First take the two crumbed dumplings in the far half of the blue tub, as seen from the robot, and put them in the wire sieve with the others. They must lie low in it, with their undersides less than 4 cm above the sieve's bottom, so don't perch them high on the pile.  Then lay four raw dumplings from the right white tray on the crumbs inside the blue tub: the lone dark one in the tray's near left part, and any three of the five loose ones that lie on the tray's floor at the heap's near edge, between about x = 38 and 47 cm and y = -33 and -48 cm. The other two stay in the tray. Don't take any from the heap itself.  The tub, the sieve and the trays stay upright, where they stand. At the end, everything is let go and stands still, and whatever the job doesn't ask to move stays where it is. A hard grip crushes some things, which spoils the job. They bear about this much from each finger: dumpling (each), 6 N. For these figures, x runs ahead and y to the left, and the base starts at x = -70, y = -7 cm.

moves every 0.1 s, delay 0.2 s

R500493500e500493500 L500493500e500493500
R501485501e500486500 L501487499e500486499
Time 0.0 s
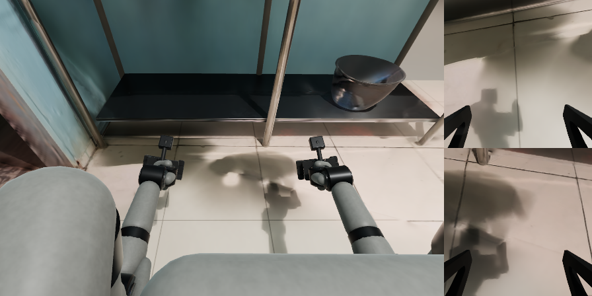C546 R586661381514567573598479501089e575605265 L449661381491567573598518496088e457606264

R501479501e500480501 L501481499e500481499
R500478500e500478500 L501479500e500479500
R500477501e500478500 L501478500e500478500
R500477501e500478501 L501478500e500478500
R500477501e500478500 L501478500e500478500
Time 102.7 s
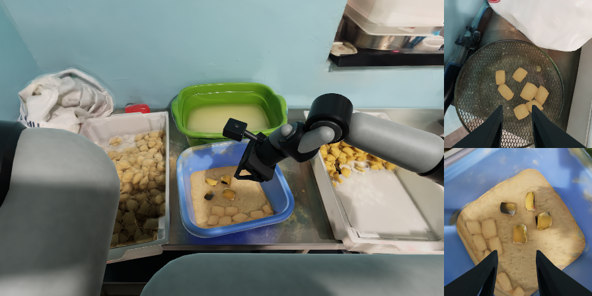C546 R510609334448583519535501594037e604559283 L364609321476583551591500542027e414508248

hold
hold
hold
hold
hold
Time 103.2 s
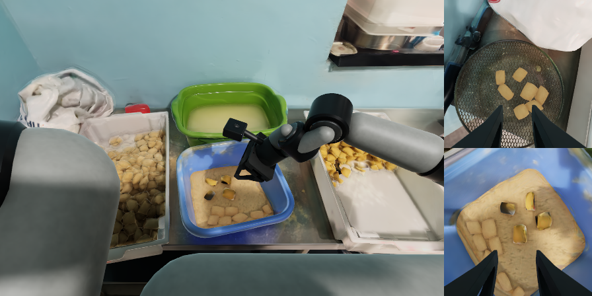C546 R510609334448583519535501594037e604559283 L364609321476583551591500542027e414508248

done
